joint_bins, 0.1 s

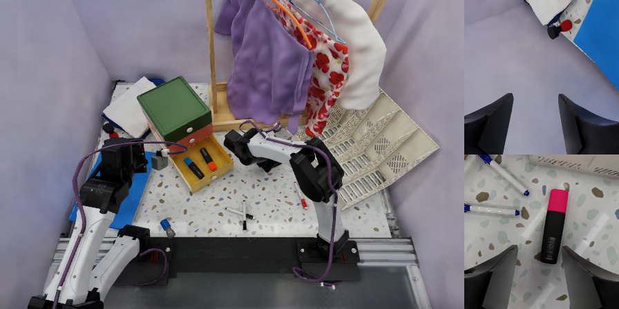R joints 44 118 83 -62 51 101, 334 -134 55, 48 -61 -62, -80 -60 -2, 55. L joints -11 40 48 -43 -21 85, 249 353 261, 82 20 -54, -55 1 -83, 55. Camera -167 11 968, 49 0 -87, 0 -100 0

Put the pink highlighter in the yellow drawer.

126 130 126 132 128 128 165 128 128 128 128 128 128 163
